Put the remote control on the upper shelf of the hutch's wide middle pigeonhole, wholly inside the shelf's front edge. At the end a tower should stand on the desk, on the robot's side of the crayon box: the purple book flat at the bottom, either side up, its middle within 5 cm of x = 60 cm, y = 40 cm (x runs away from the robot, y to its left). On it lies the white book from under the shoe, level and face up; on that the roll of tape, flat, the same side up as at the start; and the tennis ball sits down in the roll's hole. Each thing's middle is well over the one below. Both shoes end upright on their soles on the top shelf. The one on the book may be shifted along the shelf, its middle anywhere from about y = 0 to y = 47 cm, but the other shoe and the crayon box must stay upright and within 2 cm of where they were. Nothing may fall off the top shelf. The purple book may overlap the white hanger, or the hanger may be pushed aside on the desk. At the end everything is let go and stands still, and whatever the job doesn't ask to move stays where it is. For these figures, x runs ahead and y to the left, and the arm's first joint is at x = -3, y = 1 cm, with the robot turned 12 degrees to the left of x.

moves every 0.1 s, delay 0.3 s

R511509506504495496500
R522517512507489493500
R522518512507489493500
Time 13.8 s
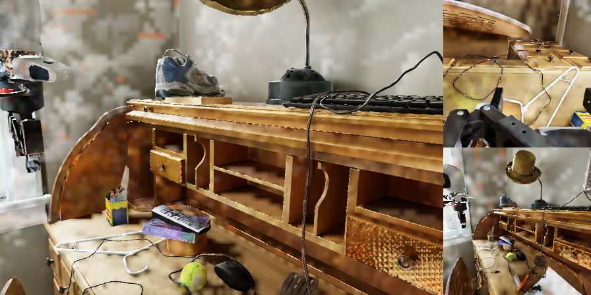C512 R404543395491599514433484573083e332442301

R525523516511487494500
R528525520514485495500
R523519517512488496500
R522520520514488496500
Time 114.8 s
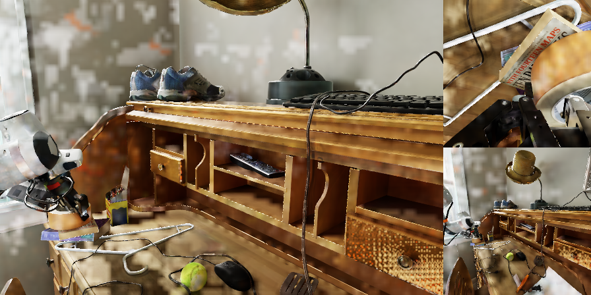C512 R397599462523589538413501549024e365470355

R508500519
R507500515
R505500511
R503500506
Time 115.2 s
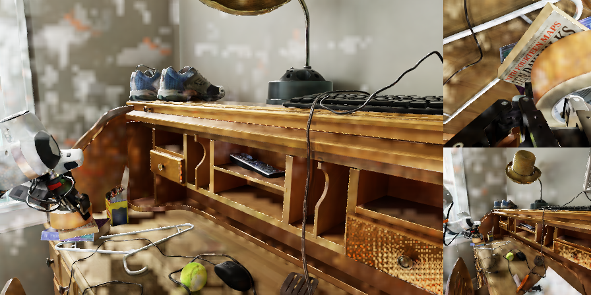C512 R398599464524589539413502549024e365471356

hold
hold
R499500497
R499500497
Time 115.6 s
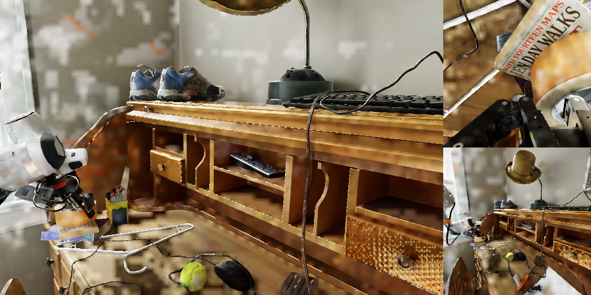C512 R399599468524588541413501549024e366473357

R499500497
R499500497
R499500497
R499500497
R499500497
R499500497
R499500497500500501540
R499500497500500501540
R499500497500500500540
R499499498499499500540
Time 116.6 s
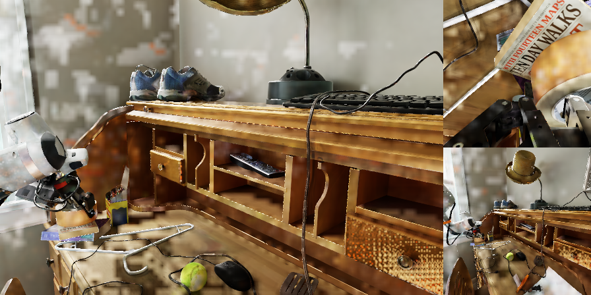C512 R399599468524588541413501549024e366473357

R500498499500499500540
R500497500500499500532
R500497500500499500522
R500497500500499500513
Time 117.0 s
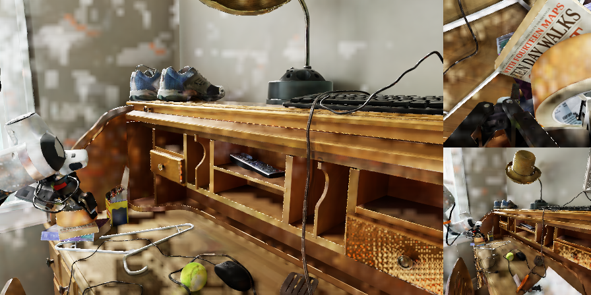C512 R399599468524588541413500550056e366473357

R500497500
R500498499
R500498499
hold
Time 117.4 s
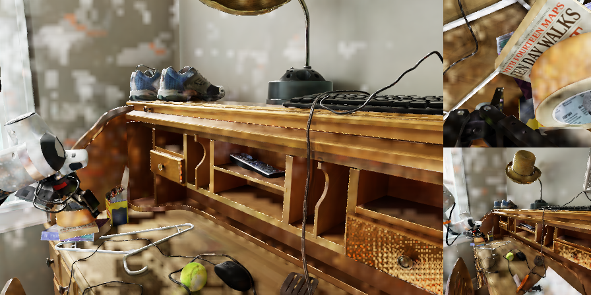C512 R399599468523588541413500549083e366473357

hold
hold
hold
hold
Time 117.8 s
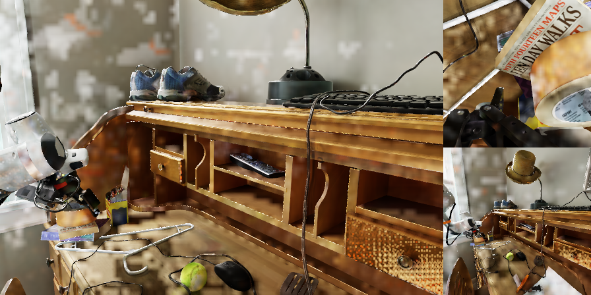C512 R399598468523588542413500549083e366473357

R498490496
R497479494
R495463489
R494452485
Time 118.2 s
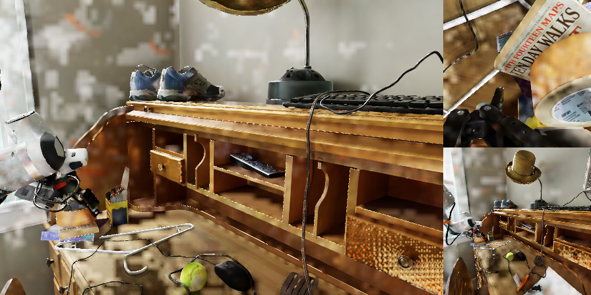C512 R399598467523588541413500549083e366472356

R505450476496507499500
R515453469494513499500
R527467465493519501500
R534479465493522502500
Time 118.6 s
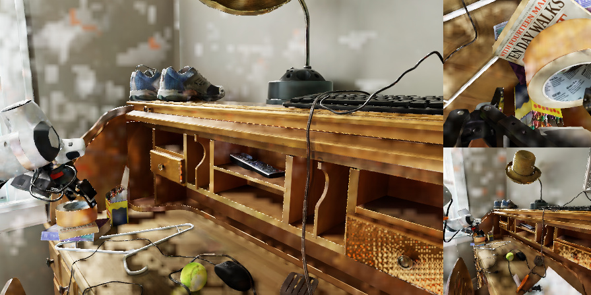C512 R398589467522588543413498549083e365467351

R539491466494522503500
R541498469495523503500
R535501476496520503500
R536503477497519503500
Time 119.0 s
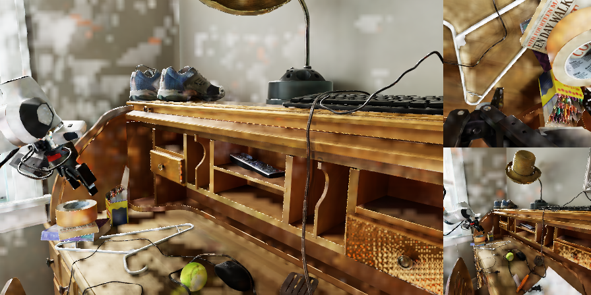C512 R405578458528590534422500562083e362459343

R538503478498518502500
R542503477498519502500
R545503477498519502500
R546504478498519502500
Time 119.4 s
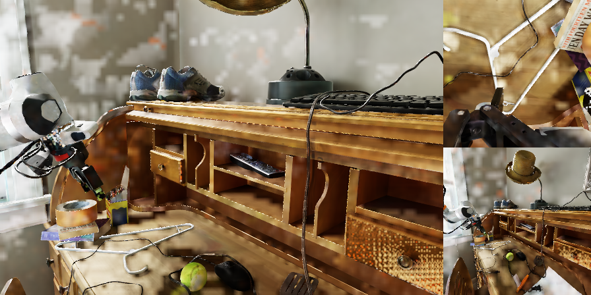C512 R415579449530592525433501575083e363458341

R546504479499519502500
R547505480499519502500
R547507481499519502500
R547509482499519502500
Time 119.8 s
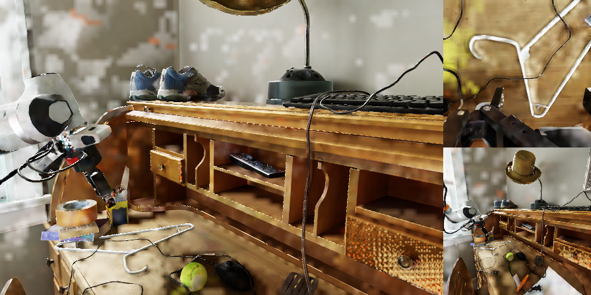C512 R427580440531593519446501584083e365458339

R548511483499518502500
R548512483499518502500
R548513483499518502500e517517512
R549514483499518502500e517518512
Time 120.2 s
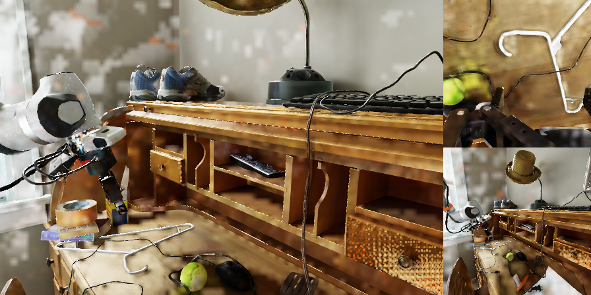C512 R439581431531594513460501591083e367459338

R549514484499518502500
R548514485499517501500
R548514485499517501500
R549515484500517501500
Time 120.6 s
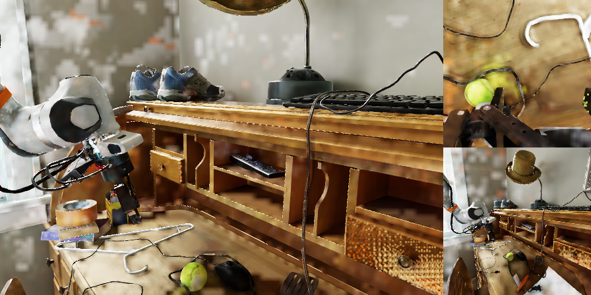C512 R449583424530595509472500596083e370460337

R547515484500516501500
R538513490500513501500
R534512493499512501500
R529511496499511500500
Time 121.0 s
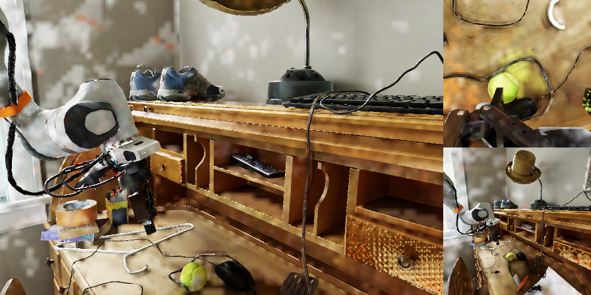C512 R462586415529595504487500599083e375464338

R528509497499510500500
R526509497499509500500
R524509498499508500500
R521508499499508500500
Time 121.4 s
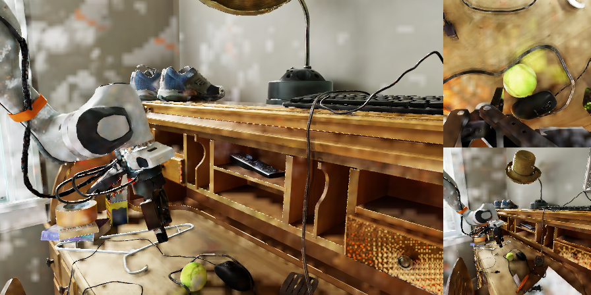C512 R470588410529596502496499600083e378466338

R519508500499507500500
R518507500499507500500
R518507500499507500500
R518507499499507500500
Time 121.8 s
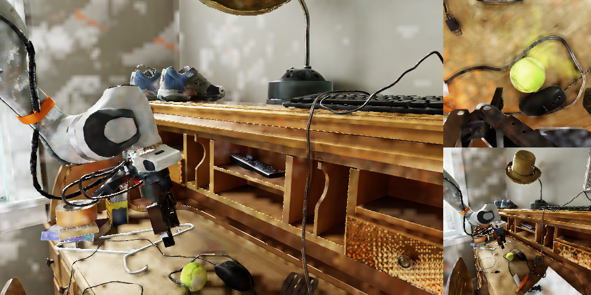C512 R474589408528596500501499600083e380468338

R516507501499506499500
R514507503499505499500
R512506504499504499500
R511505505499504499500
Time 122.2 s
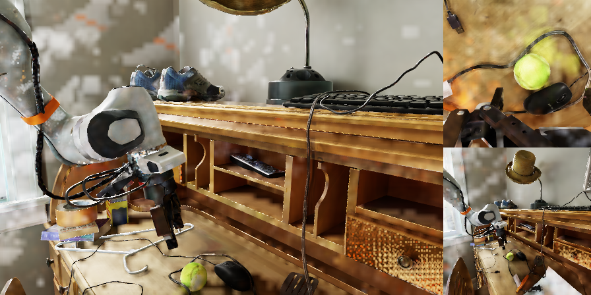C512 R476589407528596500504499600083e381469338

R510505505499504499500
R510505505499504499500
R509505504499503499500
R508503504
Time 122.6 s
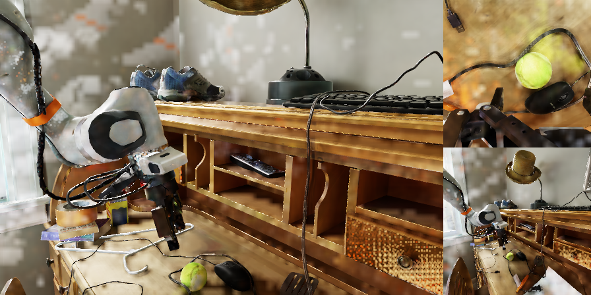C512 R477590406528596500505499600083e382470338

R506500503
R503498501
R501497500
R500498498
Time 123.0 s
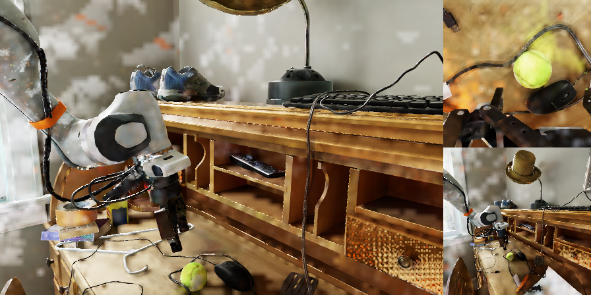C512 R479591407527596499508499600083e383471339

R499499498
R498499498
R498499498
R498499498
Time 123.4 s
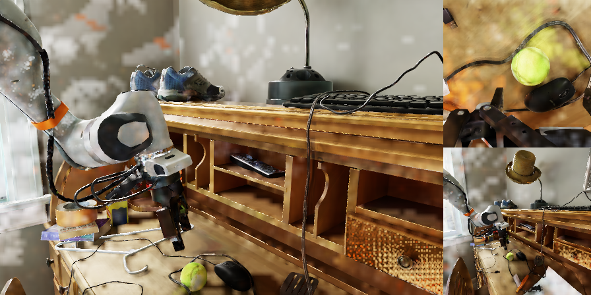C512 R480591408528596498508500600083e383472340

R498499498
R498499498
R498499498
R498499498
R501514497
R504529496499499501500
R505529497
R508534500
R512534504
R514525507503499499500
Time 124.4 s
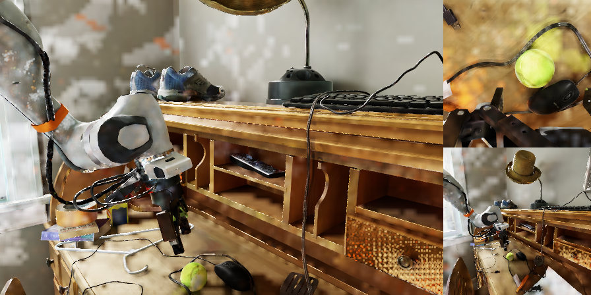C512 R480594406528596496508501600083e384473341

R516525509503499498500
R517523509503499498500
R516522509503499498500
R515518509503499498500
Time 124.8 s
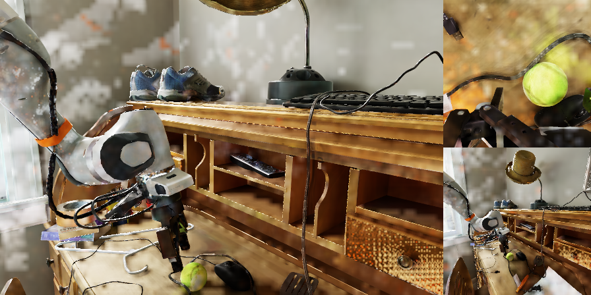C512 R480602404526596495508503600083e386477342

R514516509503499498500
R514514509503499498500
R514514509503499498500
R513514509503499498500
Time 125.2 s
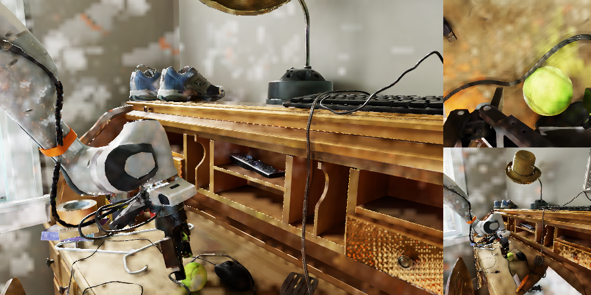C512 R481607404526596495508503600083e388480343

R513515508503499498500
R513515508503499498500
R513513508503499498500
R512510508503499498500
